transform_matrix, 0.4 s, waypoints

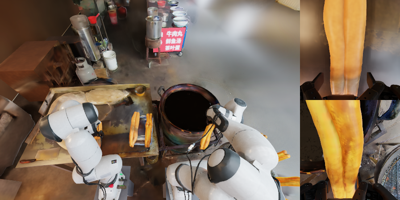R 349 -506 253, 7 6 -100, -42 -91 -8, 53. L 287 466 34, -17 -3 -98, 24 -97 -1, 90. Camera -120 -38 1156, 62 2 -78, 4 -100 0
right matrix: 0.907 -0.415 0.075 0.349 -0.420 -0.906 0.058 -0.506 0.044 -0.084 -0.996 0.253; gripper: 0.053
left matrix: 0.957 0.235 -0.170 0.287 0.234 -0.972 -0.028 0.466 -0.172 -0.013 -0.985 0.034; gripper: 0.090

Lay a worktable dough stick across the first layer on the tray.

right matrix: 0.846 -0.532 -0.033 0.374 -0.528 -0.844 0.094 -0.450 -0.078 -0.062 -0.995 0.249
left matrix: 0.959 0.234 -0.160 0.292 0.231 -0.972 -0.035 0.468 -0.164 -0.003 -0.986 0.013; gripper: 0.089
